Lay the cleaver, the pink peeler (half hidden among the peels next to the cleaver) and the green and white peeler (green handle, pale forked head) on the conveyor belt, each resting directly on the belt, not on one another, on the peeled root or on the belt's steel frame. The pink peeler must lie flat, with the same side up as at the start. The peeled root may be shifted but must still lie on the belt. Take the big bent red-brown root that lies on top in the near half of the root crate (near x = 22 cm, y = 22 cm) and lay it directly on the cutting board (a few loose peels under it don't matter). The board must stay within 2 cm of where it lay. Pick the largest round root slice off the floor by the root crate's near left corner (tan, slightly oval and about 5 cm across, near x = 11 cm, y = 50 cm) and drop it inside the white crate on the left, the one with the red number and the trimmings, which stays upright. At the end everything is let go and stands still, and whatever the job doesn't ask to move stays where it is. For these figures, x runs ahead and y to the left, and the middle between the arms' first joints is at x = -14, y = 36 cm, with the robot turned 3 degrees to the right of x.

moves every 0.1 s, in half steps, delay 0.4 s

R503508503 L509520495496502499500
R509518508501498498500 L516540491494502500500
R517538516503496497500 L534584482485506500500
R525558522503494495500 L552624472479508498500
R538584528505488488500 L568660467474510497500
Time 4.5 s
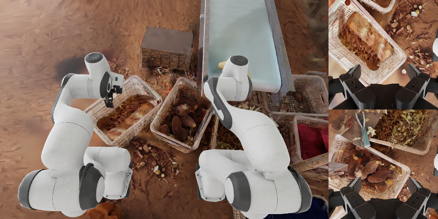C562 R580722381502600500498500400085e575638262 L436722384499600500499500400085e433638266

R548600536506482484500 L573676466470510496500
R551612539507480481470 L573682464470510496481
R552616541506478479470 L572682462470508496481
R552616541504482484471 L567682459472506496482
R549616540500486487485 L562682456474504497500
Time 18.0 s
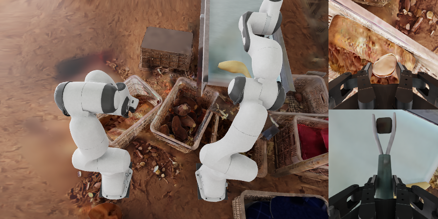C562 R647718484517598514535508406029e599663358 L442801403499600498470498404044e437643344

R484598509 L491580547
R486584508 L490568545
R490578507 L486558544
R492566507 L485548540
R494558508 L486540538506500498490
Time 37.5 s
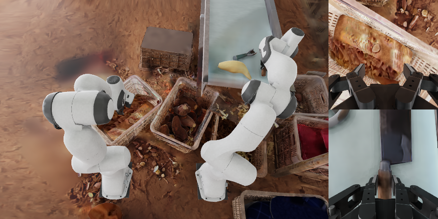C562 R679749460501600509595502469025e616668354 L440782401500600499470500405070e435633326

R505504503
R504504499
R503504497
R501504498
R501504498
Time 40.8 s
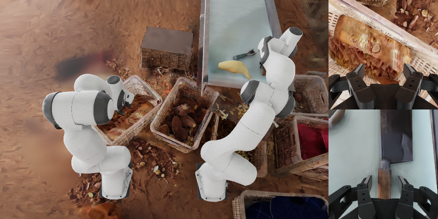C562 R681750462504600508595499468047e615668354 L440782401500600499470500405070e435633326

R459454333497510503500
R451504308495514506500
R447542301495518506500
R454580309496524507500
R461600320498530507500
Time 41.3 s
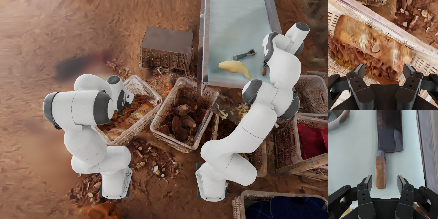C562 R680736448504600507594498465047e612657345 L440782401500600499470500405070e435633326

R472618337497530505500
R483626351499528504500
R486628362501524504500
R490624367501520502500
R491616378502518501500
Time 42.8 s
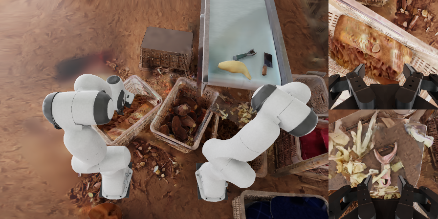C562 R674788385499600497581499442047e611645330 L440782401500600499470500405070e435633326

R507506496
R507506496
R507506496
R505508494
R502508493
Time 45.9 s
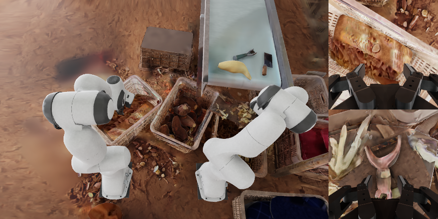C562 R682807389506600508586499449047e624658337 L440782401500600499470500405070e435633326

hold
hold
hold
hold
hold
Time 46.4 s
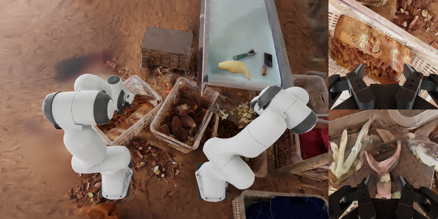C562 R683807391505600508586500449047e625659337 L440782401500600499470500405070e435633326

hold
R498498499500500500460
R498498499500500500460
R498498499499500498460
R499498498499500498468
R499498498499500498477
R499498498499500498477
R499498498499500498477
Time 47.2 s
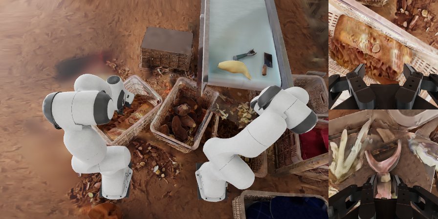C562 R683807391505600508586500449023e625659337 L440782401500600499470500405070e435633326

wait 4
R495480497
R493460496
R482420497
R474384495500498500490
R464346498499496502490
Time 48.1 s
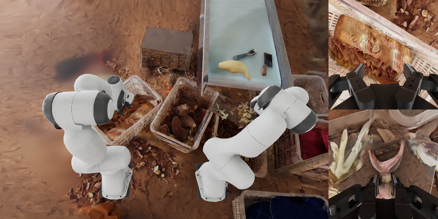C562 R683807391505600508586500449023e623658337 L440782401500600499470500405070e435633326

R456320500497496503490
R456308513499494502490
R457308525498492501490
R466320546498490501490
R475334562496490501490
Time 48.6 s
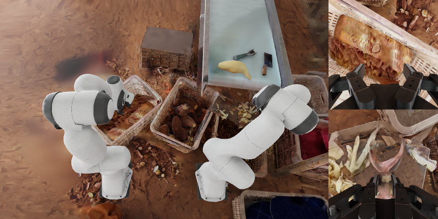C562 R681789393506599509587500451023e615649331 L440782401500600499470500405070e435633326

R495352587496490501490
R514364609496492499490
R528382629496492499490
R538396641496492499490
R542414655494492502490
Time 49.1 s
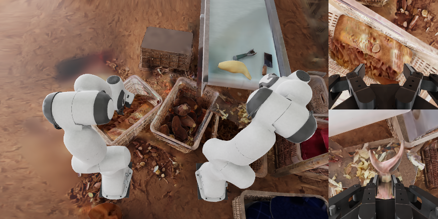C562 R674754402504599510591500459023e601637322 L440782401500600499470500405070e435633326

R547428665494492502490
R544442677494492502490
R540452684494492502490
R514472681496490501490
R490490678496490501490
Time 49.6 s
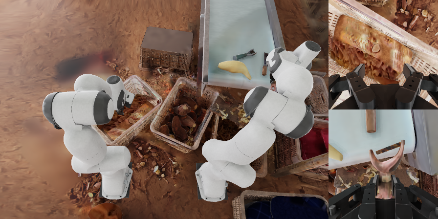C562 R676730426504599511594499467023e602641328 L440782401500600499470500405070e435633326

R464528644496492501490
R446558614498494499490
R450584571
R459594539
R478590517499502498490
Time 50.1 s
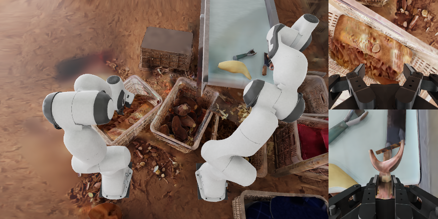C562 R673723457503599510597500476023e610655346 L440782401500600499470500405070e435633326

R488586503
R499576496
R503566495
R505552496
R506542498
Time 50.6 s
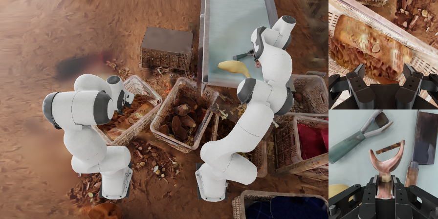C562 R663740467502600510598500480023e609663354 L440782401500600499470500405070e435633326

R508526500
R511514501
R511506501
R511504501
R511504501
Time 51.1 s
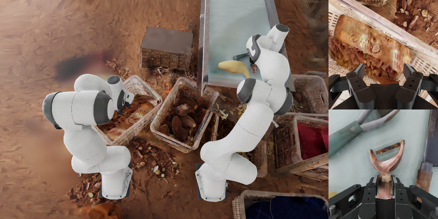C562 R662750467502600509598500480023e610664355 L440782401500600499470500405070e435633326

R511504501
R509504502
R507504502
R505504503
R504502501
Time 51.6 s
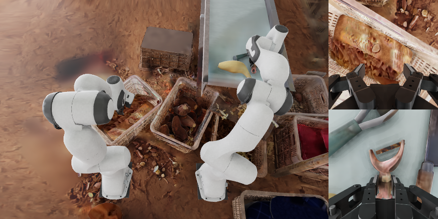C562 R663750467503600509598499479023e610664355 L440782401500600499470500405070e435633326

hold
hold
hold
hold
hold
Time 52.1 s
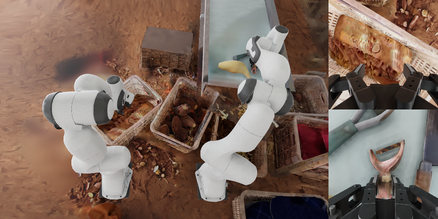C562 R663751466503600509597499478023e611665355 L440782401500600499470500405070e435633326

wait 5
R500502500498500501524
R500502500498500501524
R500500500498500501524
R498500499498500501517
R498500499498500501505
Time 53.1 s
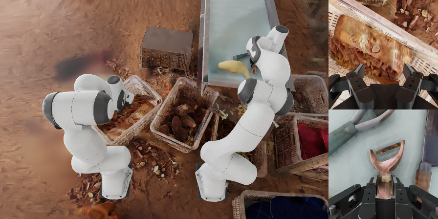C562 R663750467503599510597499478027e611665355 L440782401500600499470500405070e435633326

hold
hold
hold
hold
hold
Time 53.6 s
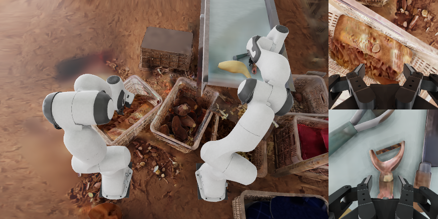C562 R664750467503600509597499477047e611665355 L440782401500600499470500405070e435633326

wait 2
R501474496
R498448492
R487402479501508502500
R475362464501514502500
R443350435503532503500
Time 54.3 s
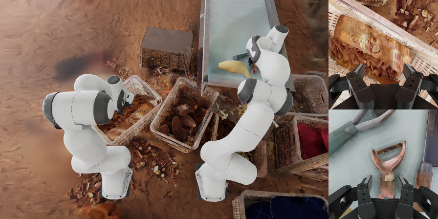C562 R663750467503600509597499478047e610664354 L440782401500600499470500405070e435633326

R414354413504548507500
R378408384503568512500
R353460362505582515500
R345518350505590517500
R346556348507594517500
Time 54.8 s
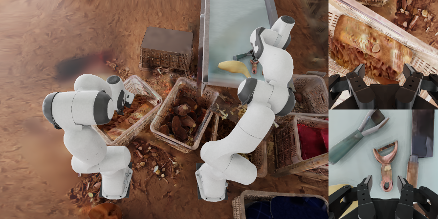C562 R658727463505599510592499460047e604654347 L440782401500600499470500405070e435633326

R351584350508594519500
R359598354508596519500
R365604363510596518500
R369606370509598516500
R372610377509598516500
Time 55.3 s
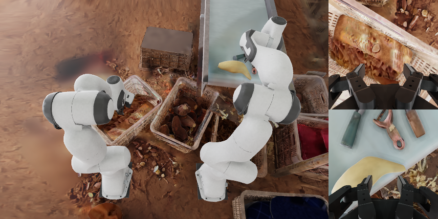C562 R632729443503600509554506416047e591639330 L440782401500600499470500405070e435633326

R372614386510598518500
R373618396510594518538
R375620402507592517538
R377622409506588515538
R377620418506584515526
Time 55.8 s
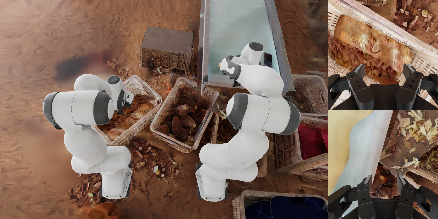C562 R609751426500599511494511401047e583633319 L440782401500600499470500405070e435633326

R378622426506576515514
R378626432504572513500
R377628436502566512500
R375628439502564512500
R374628441502560512500
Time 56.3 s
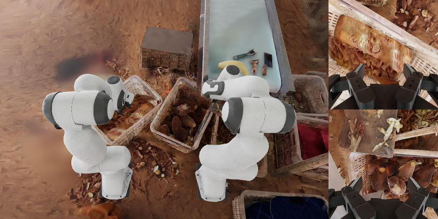C562 R584773414498599514442511419085e579634322 L440782401500600499470500405070e435633326

R376628441502556512500
R379628444501552510500
R380628448501550510500
R393624457502548508500
R405620470502546508500
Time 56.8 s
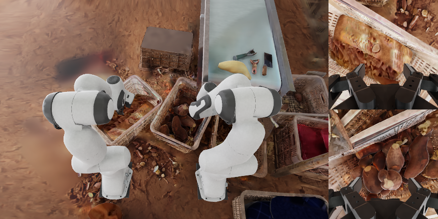C562 R561793405497599515416506446085e572641335 L440782401500600499470500405070e435633326

R425610480504540505500
R440604489503534503500
R459590495503528503500
R471580500505522503500
R487562504505516503500
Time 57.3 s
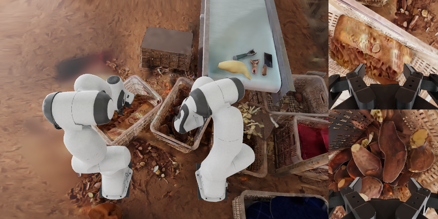C562 R537815396496599515404501471085e553655350 L440782401500600499470500405070e435633326

R497548505504512501500
R505526503504510501500
R509510502504508501500
R508498500504508501500
R510494497504508501500
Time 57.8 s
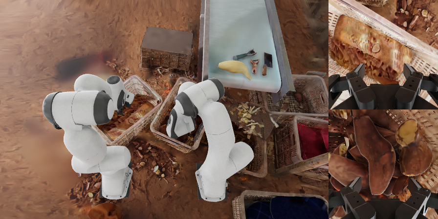C562 R530830396496599515402499480085e543668358 L440782401500600499470500405070e435633326

R510494497504508501500
R509494495504506501500
R508494493
R510496491
R510498491
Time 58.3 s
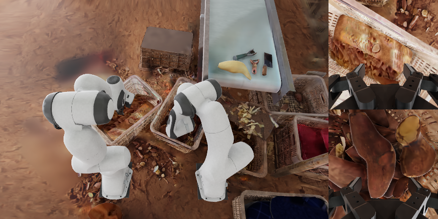C562 R530832397496599516402499482085e542672359 L440782401500600499470500405070e435633326

R507498494
R503498497
hold
hold
hold
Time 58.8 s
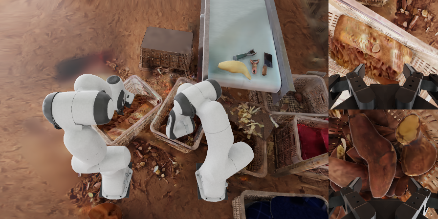C562 R531832396496598518401499485085e542672359 L440782401500600499470500405070e435633326

hold
hold
hold
hold
hold
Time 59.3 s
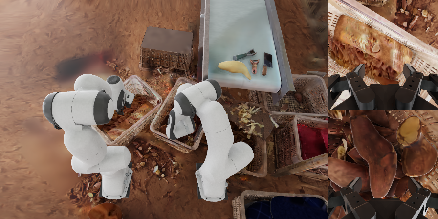C562 R531832396496598518401499484085e542672359 L440782401500600499470500405070e435633326

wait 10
R504518499
R506536498
R508558500
R509578502
R505590509
R502594514
R498590515
R494582516
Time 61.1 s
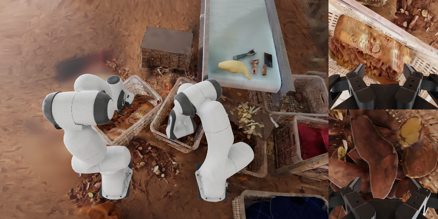C562 R532834395496599517401499484085e542674361 L440782401500600499470500405070e435633326

R494572516
R494562516
R496552514
R497546511
R497536509
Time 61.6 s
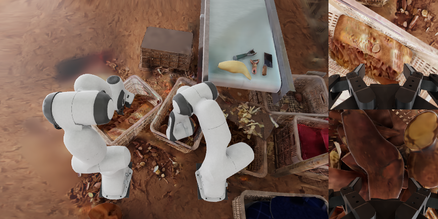C562 R532846396497599516401499484085e541685366 L440782401500600499470500405070e435633326

R498530507
R497524505
R497520505
R499520504
R499520504
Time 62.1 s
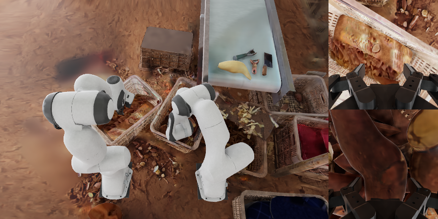C562 R532851398497599516401499484085e541691367 L440782401500600499470500405070e435633326

R501518502
R501514502
R498508501
hold
R496498501
R498494501
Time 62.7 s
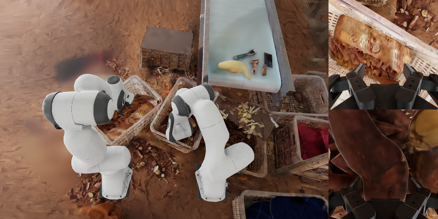C562 R532853398497598517401499484085e540693368 L440782401500600499470500405070e435633326

R500494500
R500496500
R502496499
R502496499
R501496498
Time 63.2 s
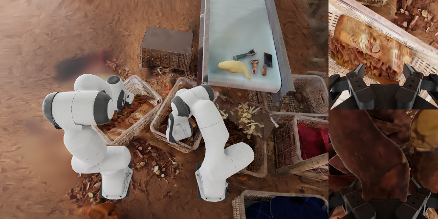C562 R532854398496598518401499484085e540694368 L440782401500600499470500405070e435633326

R499496498
R499496498
R499496498
R501496498
R502496499
R502496499
R501496498
R501496498
R501498496
R501498496
R501498496
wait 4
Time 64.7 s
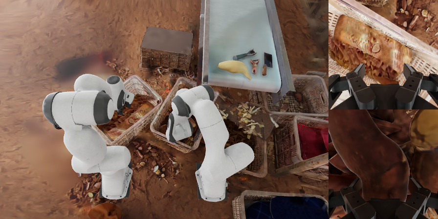C562 R532854398496598518401499484085e541694368 L440782401500600499470500405070e435633326

hold
R500502500500502500460
R500502500500502500460
R500502500500502500460
R498502501500502500460
R498502501500502500460
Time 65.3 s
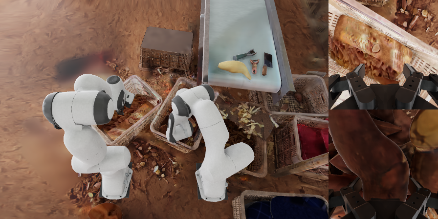C562 R532853398496598518401499484079e541693368 L440782401500600499470500405070e435633326

R498502501500502500460
hold
hold
hold
hold
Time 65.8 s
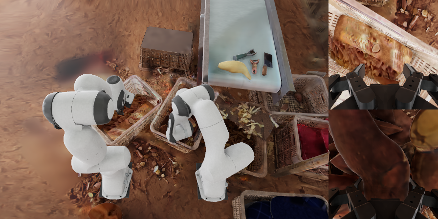C562 R532853398496598517401499484073e541692368 L440782401500600499470500405070e435633326

R499484498
R501464496
R502424493
R506386492498500501490
R513344496496500501490
R519316501494498502490
R529304508491498505490
R539302511489496505490
R553308516488492508490
R563316521488488510490
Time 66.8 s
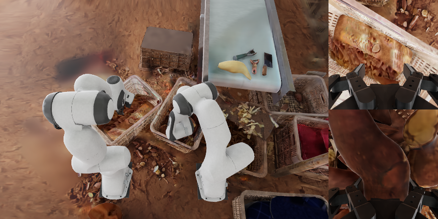C562 R532837398496599515401498485073e547676362 L440782401500600499470500405070e435633326

R581330512487486512490
R595342505485486513490
R621370485484486511490
R636396468486488510490
R647426461488490510490
